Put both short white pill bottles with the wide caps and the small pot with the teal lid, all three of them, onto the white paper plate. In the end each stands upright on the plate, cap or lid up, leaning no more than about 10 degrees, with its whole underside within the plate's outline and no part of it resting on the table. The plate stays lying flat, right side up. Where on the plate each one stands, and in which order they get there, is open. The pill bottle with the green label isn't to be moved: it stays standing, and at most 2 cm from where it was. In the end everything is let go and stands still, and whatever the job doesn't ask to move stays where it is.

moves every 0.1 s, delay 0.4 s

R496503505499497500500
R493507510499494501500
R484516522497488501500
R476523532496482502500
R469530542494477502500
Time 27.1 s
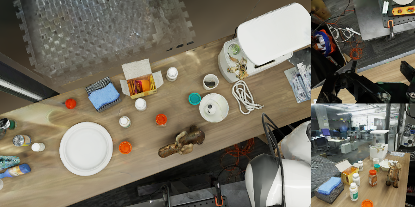C581 R589712232511596475401513503081e555625134

R465534548493473502500
R464535552492472502500
R464535555492472502500
R465534556492472501500
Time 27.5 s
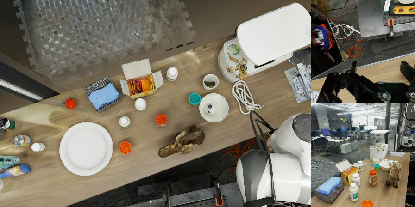C581 R584716237514596475401512491081e555624139

R466534557492472501500
R467534557492471500500
R468534558492471499500
R469534558492471498500
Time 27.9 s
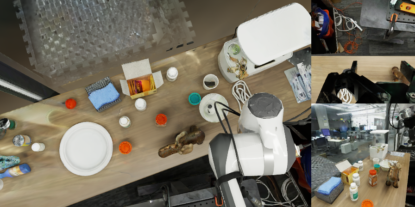C581 R574726248519595474406510467081e555623152

R468535559492471497500
R468535559493471496500
R468536560493471496500
R468537560494471496500
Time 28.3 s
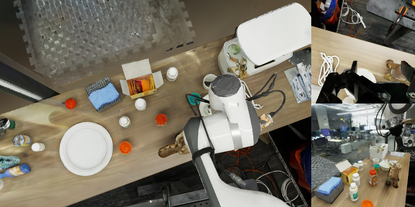C581 R561738263527593474421506439081e551626171

R468538560494471496500
R470537556494473496500
R472535553495476495500
R479529543496482496500
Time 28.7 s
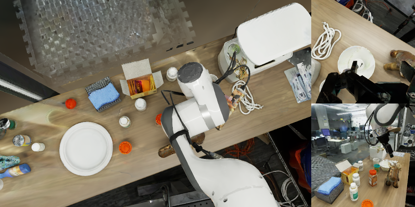C581 R550748277537590478442503419081e546632187

R485523535497486497500
R493513525498491498500
R498505518499495499500
R500499513500497499500
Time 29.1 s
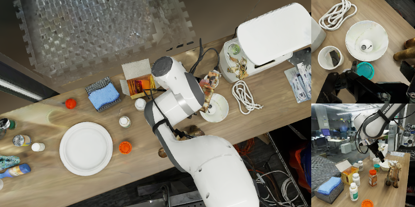C581 R541759290545588484465501406081e540640200

R501497510
R501496509
R501497508
R501498506
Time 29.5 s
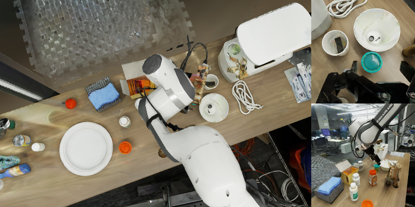C581 R538765295548587485472499404081e537646206

R501500503
hold
hold
hold
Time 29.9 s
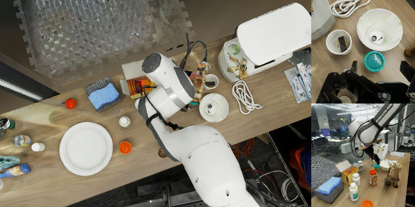C581 R538764297548587487474500404081e537646206

R501498499
R500498499
hold
hold
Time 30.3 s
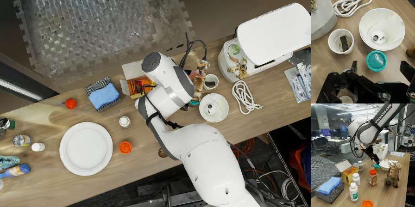C581 R538764298548587487474500403081e537647207

hold
hold
hold
R503507497
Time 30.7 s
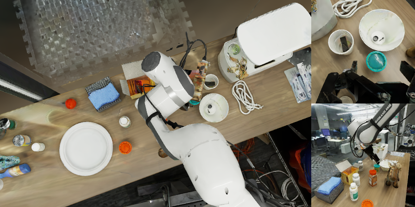C581 R538764298549586486474500403081e537647207

R506515496
R507523494
R508531494
R505530496
R503527498
R501520499503500501500
R500515500503501501500
R500511500503501501500
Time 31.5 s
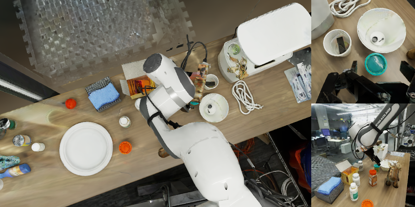C581 R540769296549586485474498403081e537648209

R500509500504501501500
R500507501504501501460
R501506500504501501460
R501505500503501501460
